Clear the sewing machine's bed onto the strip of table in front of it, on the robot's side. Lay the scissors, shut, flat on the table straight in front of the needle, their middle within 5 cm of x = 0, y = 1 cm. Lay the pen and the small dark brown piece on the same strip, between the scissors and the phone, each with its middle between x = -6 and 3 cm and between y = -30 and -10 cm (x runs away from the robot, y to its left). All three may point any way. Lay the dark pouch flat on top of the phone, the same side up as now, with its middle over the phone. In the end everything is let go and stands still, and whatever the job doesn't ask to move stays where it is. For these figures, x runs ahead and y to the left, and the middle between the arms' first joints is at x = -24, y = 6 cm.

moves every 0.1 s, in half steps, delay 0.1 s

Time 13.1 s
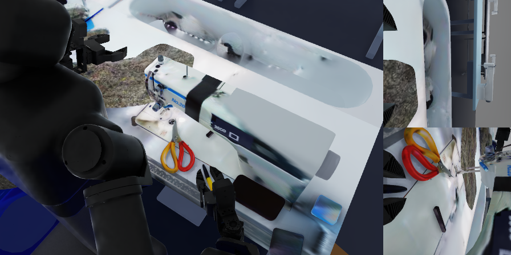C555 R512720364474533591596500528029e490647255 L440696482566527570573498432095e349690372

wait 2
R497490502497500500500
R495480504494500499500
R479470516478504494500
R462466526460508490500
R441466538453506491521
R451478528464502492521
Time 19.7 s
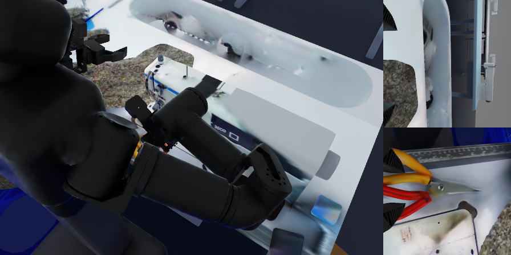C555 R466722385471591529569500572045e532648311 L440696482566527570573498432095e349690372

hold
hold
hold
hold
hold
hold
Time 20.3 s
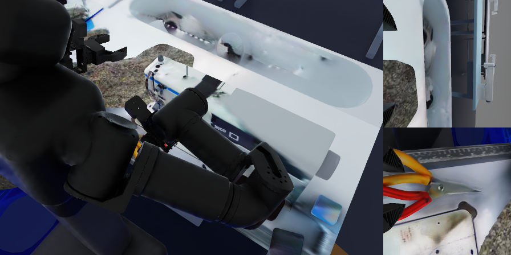C555 R467722385471591529569499572045e533647311 L440696482566527570573498432095e349690372

hold
R504492502500504500500
R507482502503506500500
R531472514513520500485
R545468519521534501484
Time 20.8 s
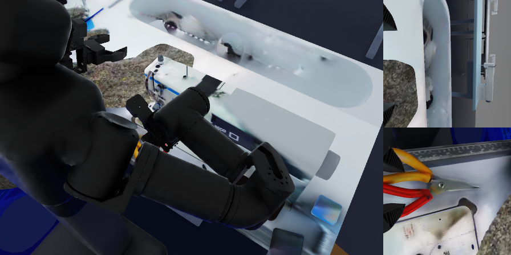C555 R469719386473590534574497567043e533644306 L440696482566527570573498432095e349690372

R567474522530550502488
R575480523535560503495
R582490518535564503500
R578492516534562504500
R578504513531562504500
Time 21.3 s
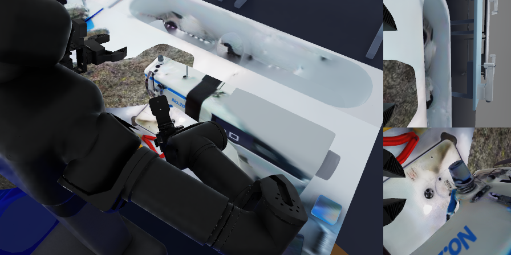C555 R490712395500572570597485516030e531636289 L440696482566527570573498432095e349690372

R578510516534560504500
R576518517535560506500
R576524517534562504500e487572523
R572520518534560504500e485580537
R567518522532556503500
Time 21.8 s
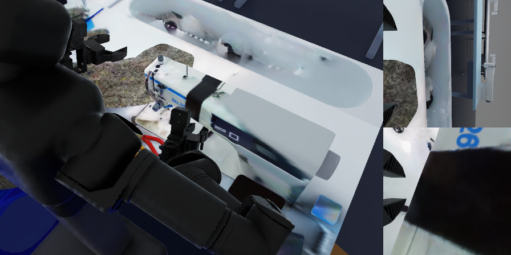C555 R514713401546544577587493451030e527646289 L440696482566527570573498432095e349690372

R551514517524540502500
R531512511515524503500
R518504507508512501500
R504500505
Re505500509
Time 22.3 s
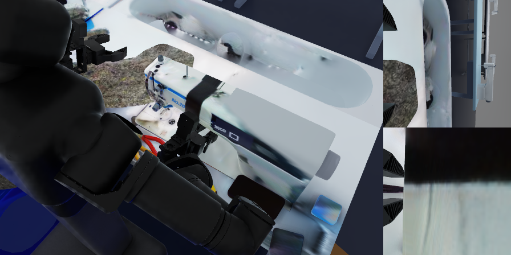C555 R520716403558538572578500438030e524656294 L440696482566527570573498432095e349690372

hold
hold
hold
hold
hold
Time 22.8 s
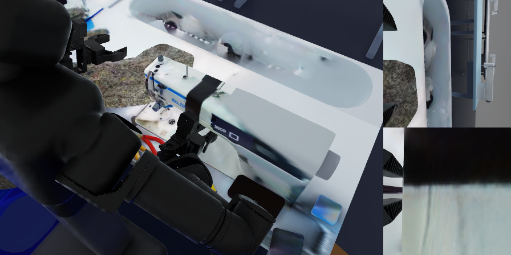C555 R520715403558537573578500438030e524656295 L440696482566527570573498432095e349690372

hold
hold
hold
R499506498
R499508496
R498512497
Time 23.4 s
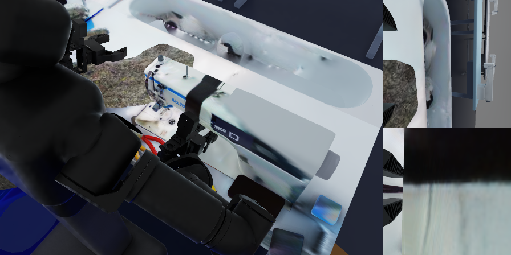C555 R520716403558537572578500437030e524656295 L440696482566527570573498432095e349690372

R496514501
R496510501
R496510501
R496512501e503504513
R496514501e503504513
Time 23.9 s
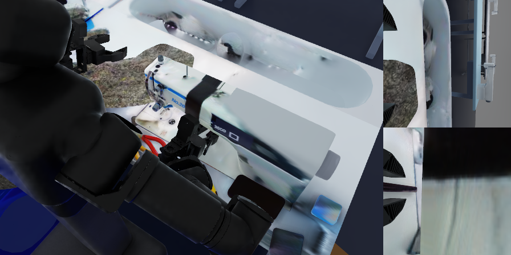C555 R520719402558537572578500438030e523657295 L440696482566527570573498432095e349690372

R497512502
R497508502
R497502502
hold
R497500502
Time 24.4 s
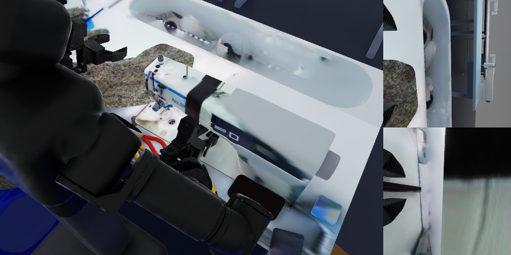C555 R520721403558537572578500438030e524658297 L440696482566527570573498432095e349690372

R497500502
R496500501
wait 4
R500500500500500500470
R500500500500500500470
R500500500500500500479
R500500500500500500487
R500500500500500500487
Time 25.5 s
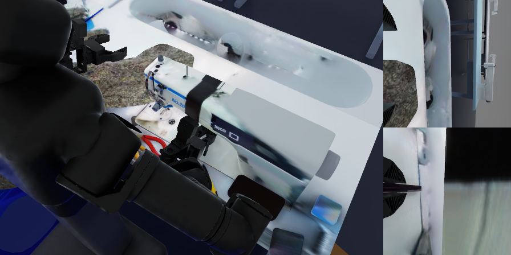C555 R519721403558537573578500438013e524658296 L440696482566527570573498432095e349690372

R500500500500500500487
R499488498
R498478497
R486466475
R473458455
R449466423
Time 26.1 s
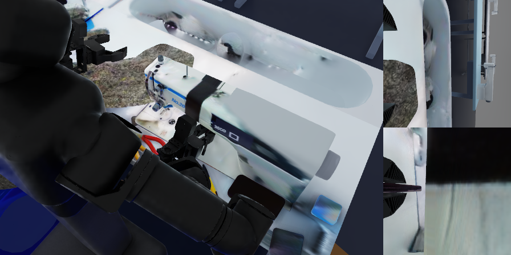C555 R516714398558537573578500437013e524655293 L440696482566527570573498432095e349690372

R434476402
R427498389
R426508388e492494476
R434522397e489506489
R442532411
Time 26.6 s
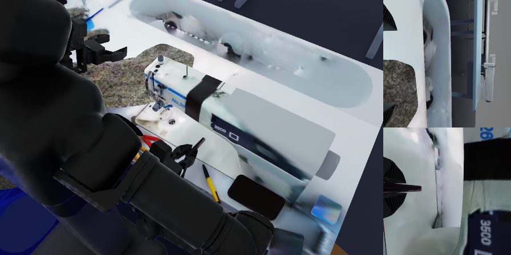C555 R499712373558536573578501438013e522652286 L440696482566527570573498432095e349690372

R462540441
R480544465
R495528486
R499516496
R502508499499500498516e504506515
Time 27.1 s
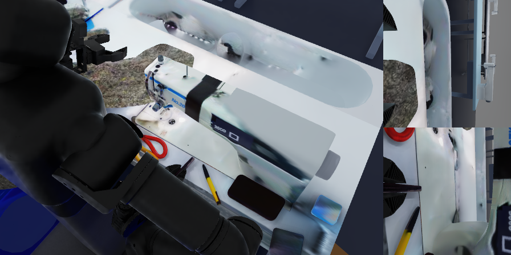C555 R494720364558537573578500438013e519656285 L440696482566527570573498432095e349690372

R502504499500500500516e505504514
R501502502500500500514
R503502500500502500506
hold
hold
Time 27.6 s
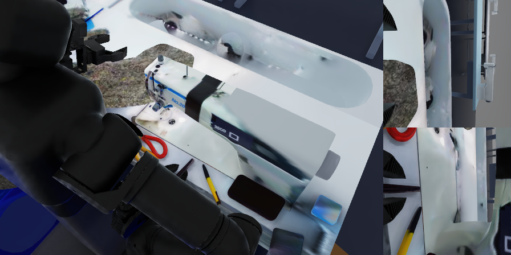C555 R494720364558538572578500437028e520656286 L440696482566527570573498432095e349690372

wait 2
R504488499
R508478497
R528460481497498500500
R547448466496496501500
R576460444490494503540
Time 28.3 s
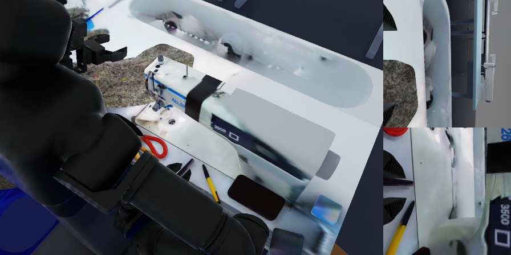C555 R501712359556540573579500439032e523642282 L440696482566527570573498432095e349690372

R592476432486492505540
R604498422482488506540
R604510425478486507539
R610516420475486507527
R609516421476484508517e469390473
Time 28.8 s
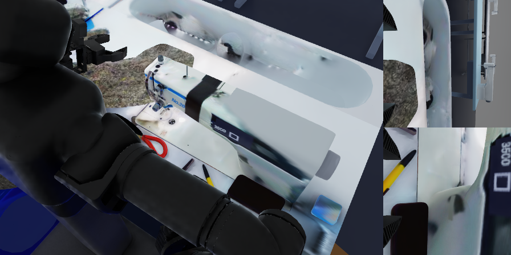C555 R526714341542557570587497450091e524612274 L440696482566527570573498432095e349690372

R610514420476484505506e466408476
R610514420476486505500
R611516425476484505500
R612514426476484505500
R608514427476484505500
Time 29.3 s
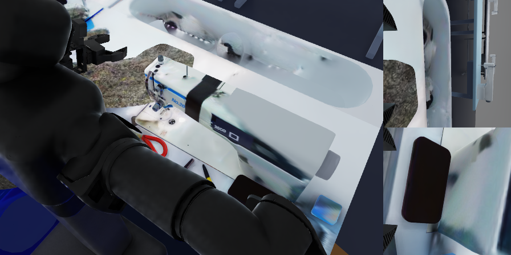C555 R553719322526574562593496464095e520597271 L440696482566527570573498432095e349690372

R605514430478486504500e496500495
R580510446484490502500e497508492
R558502468490494500500
R524504489496496501500
R510500497
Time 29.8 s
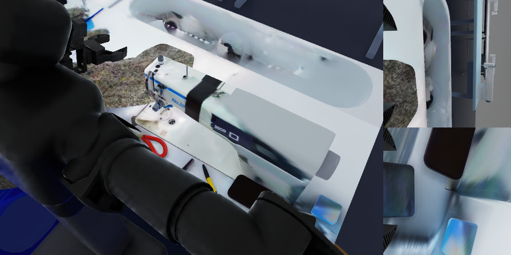C555 R567721311521581555596495471095e520597271 L440696482566527570573498432095e349690372

hold
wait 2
R498506504
R498512507501502502500
R499512508
R500512503
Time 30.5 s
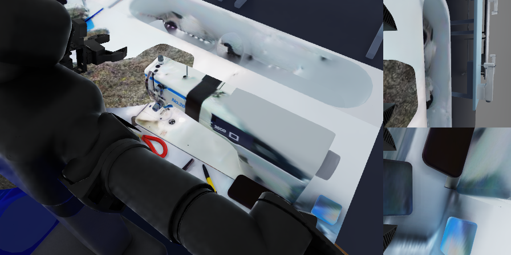C555 R567723313521580556596496471095e520598271 L440696482566527570573498432095e349690372

R502514499
R500514497
R500514497
R499508498
hold
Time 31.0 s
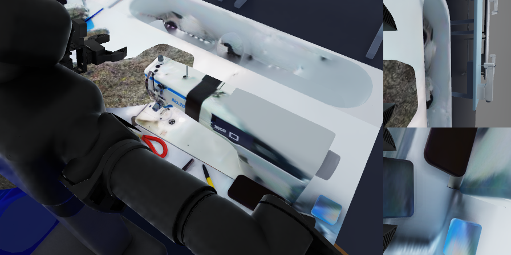C555 R567726313521581555595496470095e521600272 L440696482566527570573498432095e349690372

hold
hold
R500500500498500501469
R500500500498500501469
R501498502500500500474
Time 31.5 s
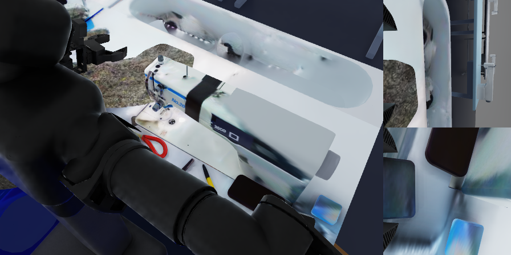C555 R567726313520581555595496471080e521600272 L440696482566527570573498432095e349690372

R502496499500500500485
R500498500500500500485
R500498500500500500485
R500486500
R498474501
R488460524498508501490
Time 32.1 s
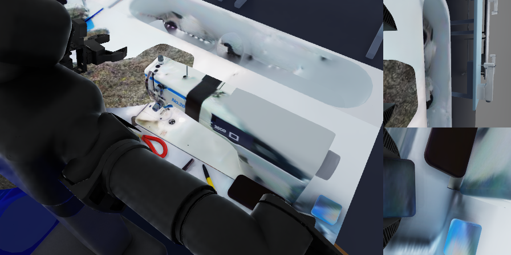C555 R567723312521581555595496470080e520597272 L440696482566527570573498432095e349690372

R474452545495512504490
R452458585495518506490
R439470608492524509490
R426488620494524512490
R431502614495522509490e509522498
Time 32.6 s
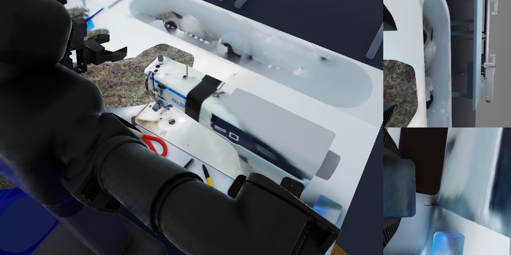C555 R557716330527586544587498451080e517589273 L440696482566527570573498432095e349690372

R448518583496514508490e518542497
R467522558499506506490
R488518524
R493512510
R498508501500500500515
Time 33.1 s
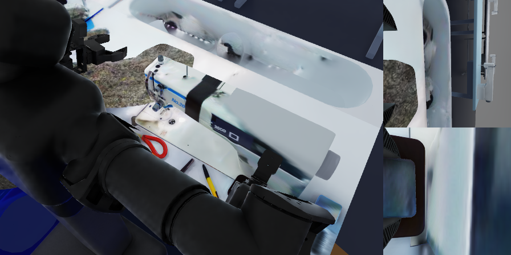C555 R549720343526588540583500445081e520594273 L440696482566527570573498432095e349690372

R500506500500500500515
R499504498500500500513
R499502498499500498507
hold
hold
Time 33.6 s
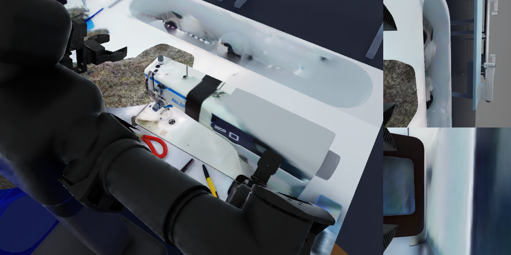C555 R549721343528588540583499444095e520594273 L440696482566527570573498432095e349690372

hold
hold
R495488494
R489476486
R484456469
R477440460
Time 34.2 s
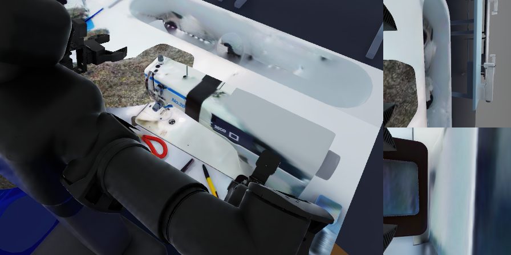C555 R547716340527588540583500445095e517590272 L440696482566527570573498432095e349690372

R480448465
R485464474
R490482487
R501494494
hold
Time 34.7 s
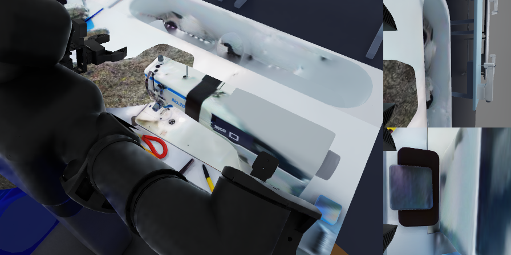C555 R543709334527588540583499445095e510580271 L440696482566527570573498432095e349690372

hold
hold
hold
hold
hold
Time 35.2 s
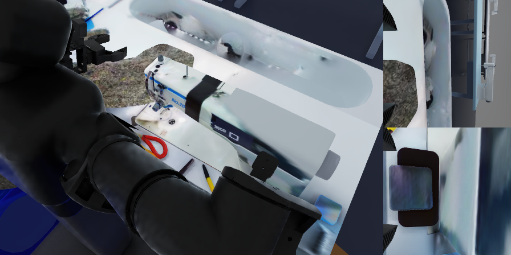C555 R543708334527588540583499445095e510580271 L440696482566527570573498432095e349690372

hold
hold
hold
hold
hold
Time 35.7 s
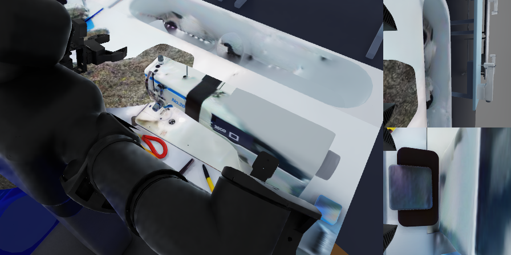C555 R543708334527588540583499445095e510580271 L440696482566527570573498432095e349690372

hold
hold
hold
hold
hold
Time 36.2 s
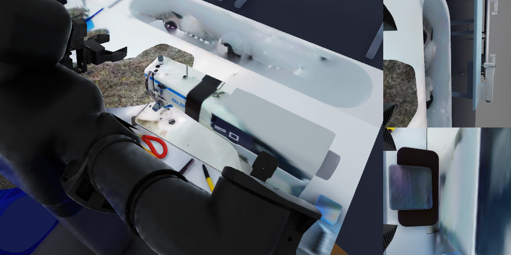C555 R543708334527588540583499445095e510580271 L440696482566527570573498432095e349690372

done
